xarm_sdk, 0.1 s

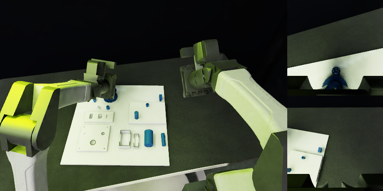R 317 -250 156, 63 1 -77, 0 -100 -1, 29. L 481 34 34, 68 -31 -66, -41 -91 1, 30. Camera -115 1 703, 64 -13 -76, -19 -98 0
right.set_servo_cartesian([316.6, -249.9, 156.1, -179.4, -39.3, -0.3])
right.set_gripper_position(332)
left.set_servo_cartesian([481.1, 34.5, 33.9, 179.5, -48.8, -23.7])
left.set_gripper_position(344)

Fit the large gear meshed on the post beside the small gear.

right.set_servo_cartesian([316.5, -249.9, 155.9, -179.4, -39.3, -0.3])
right.set_gripper_position(340)
left.set_servo_cartesian([480.9, 35.1, 42.3, 179.9, -48.6, -24.1])
left.set_gripper_position(517)
